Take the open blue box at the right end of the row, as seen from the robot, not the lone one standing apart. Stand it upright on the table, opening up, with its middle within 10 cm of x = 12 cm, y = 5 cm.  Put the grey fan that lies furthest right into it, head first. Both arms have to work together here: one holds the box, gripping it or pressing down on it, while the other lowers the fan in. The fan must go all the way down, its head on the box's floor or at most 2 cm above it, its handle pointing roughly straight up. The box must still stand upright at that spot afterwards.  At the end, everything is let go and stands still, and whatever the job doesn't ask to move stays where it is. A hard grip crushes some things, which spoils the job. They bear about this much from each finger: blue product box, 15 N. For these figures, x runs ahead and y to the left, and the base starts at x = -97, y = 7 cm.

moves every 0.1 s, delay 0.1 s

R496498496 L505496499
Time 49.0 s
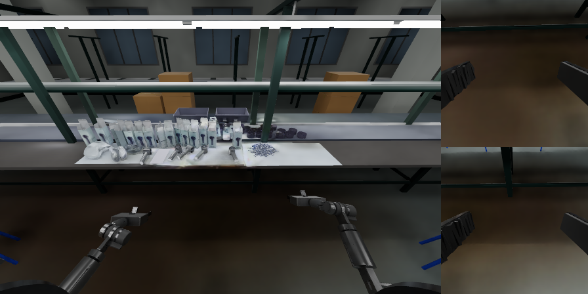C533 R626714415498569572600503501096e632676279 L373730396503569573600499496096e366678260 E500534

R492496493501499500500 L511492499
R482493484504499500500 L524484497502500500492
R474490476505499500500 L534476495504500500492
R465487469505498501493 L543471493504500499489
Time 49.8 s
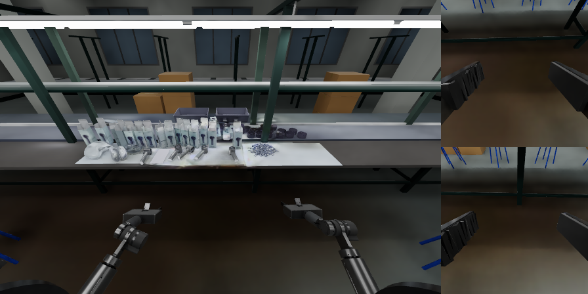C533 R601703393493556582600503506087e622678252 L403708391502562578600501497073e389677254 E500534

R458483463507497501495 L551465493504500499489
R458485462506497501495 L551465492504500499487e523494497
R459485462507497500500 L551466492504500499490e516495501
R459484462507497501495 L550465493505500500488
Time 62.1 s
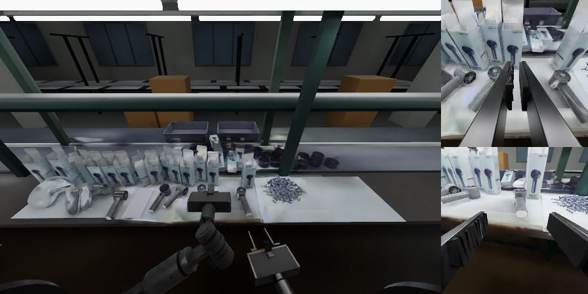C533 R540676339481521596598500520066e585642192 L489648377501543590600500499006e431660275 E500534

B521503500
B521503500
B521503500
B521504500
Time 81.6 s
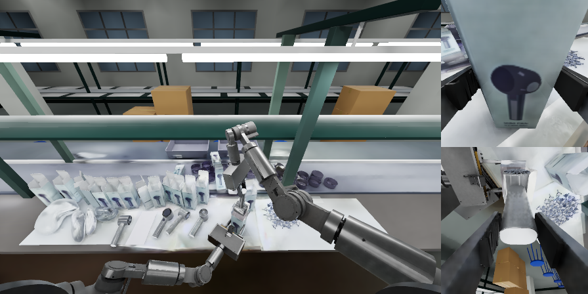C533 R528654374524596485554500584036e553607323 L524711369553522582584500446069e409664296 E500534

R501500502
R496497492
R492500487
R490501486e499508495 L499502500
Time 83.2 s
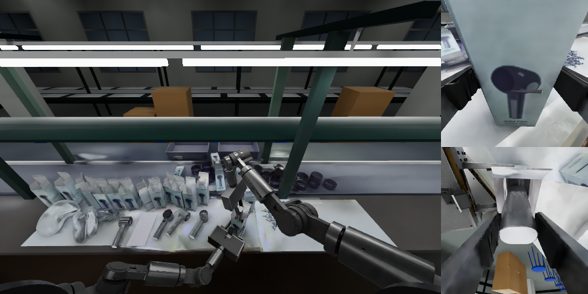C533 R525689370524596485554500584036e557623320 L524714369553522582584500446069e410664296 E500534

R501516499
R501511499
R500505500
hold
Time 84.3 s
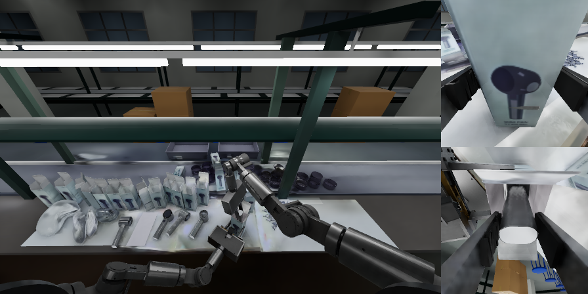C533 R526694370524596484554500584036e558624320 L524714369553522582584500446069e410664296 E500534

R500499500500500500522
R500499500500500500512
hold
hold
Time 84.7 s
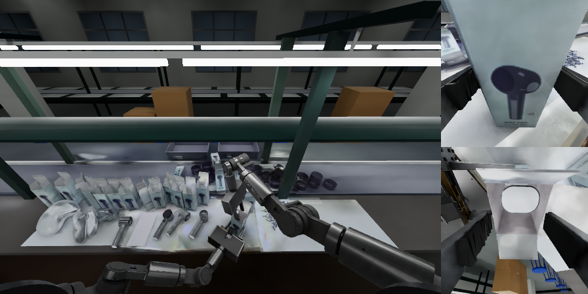C533 R526694370524596484554500584057e558624320 L524714369553522582584500446069e410664296 E500534

hold
R500495500 L500500500500500500518
R500489500 L500500500500500500518
R500477500 L500500500500500500505
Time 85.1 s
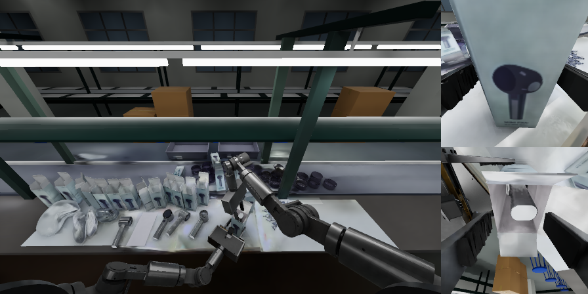C533 R526692370523596484554501584057e558623320 L524714369553522582584500446087e410664296 E500534

R500467500
R499469501 L497498495
R499472501 L494497491
R500480501 L489496484
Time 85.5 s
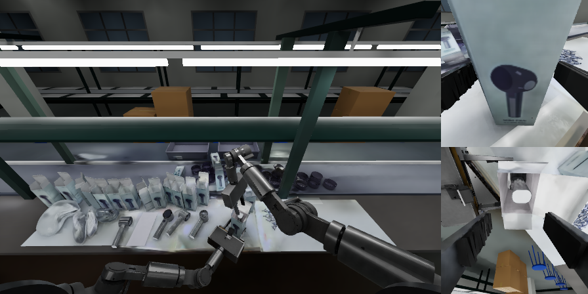C533 R526678370524596484554501584057e557621320 L523713367553522582584500446087e408665295 E500534

R500488501e503497506 L486494478
R500494500e504500505 L489497484
L493499490
L496499495
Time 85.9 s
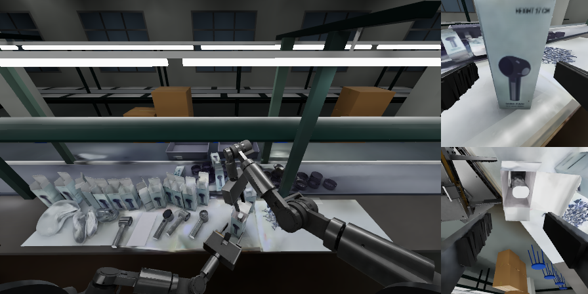C533 R525675370524596484554501584057e557620321 L519711360553522582584500446087e402667293 E500534

hold
hold
hold
hold
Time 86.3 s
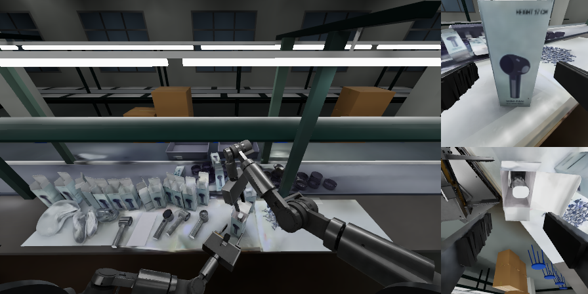C533 R525675370524596484554500584057e557620321 L519711359553522582584500446087e401668293 E500534

hold
hold
hold
hold
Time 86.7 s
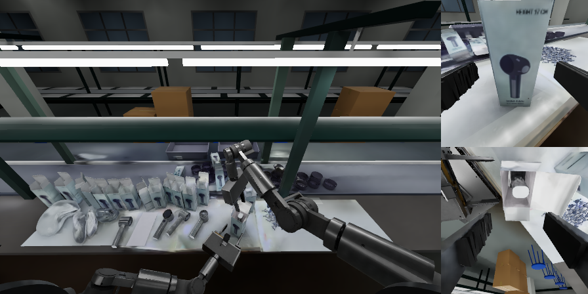C533 R525675370524596484554500584057e557620321 L518711359553522582584500446087e401668293 E500534

hold
hold
hold
hold
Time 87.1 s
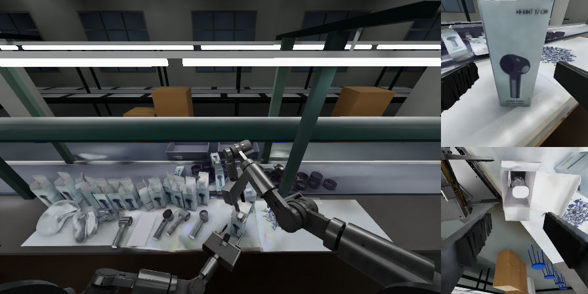C533 R525675370524596484554500584057e557620321 L518711359553522582584500446087e401668293 E500534

hold
hold
hold
hold
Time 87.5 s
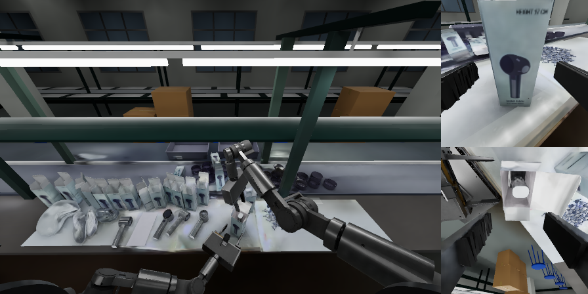C533 R525675370524596484554500584057e557620321 L518711359553522582584500446087e401668293 E500534

done
